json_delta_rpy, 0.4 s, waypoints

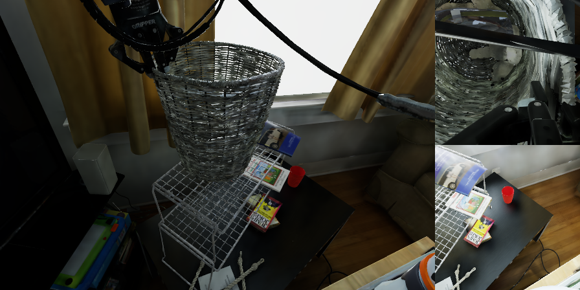R 440 407 702, 0 -21 -98, -21 96 -21, 9. Camera 24 455 868, 73 -31 -61, -35 -94 5

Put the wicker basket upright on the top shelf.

{"arm": {"position": {"x": -0.9, "y": 32.4, "z": -21.1}, "rotation": {"roll": 0.5, "pitch": -2.0, "yaw": 2.2}, "grip": 0.00}}
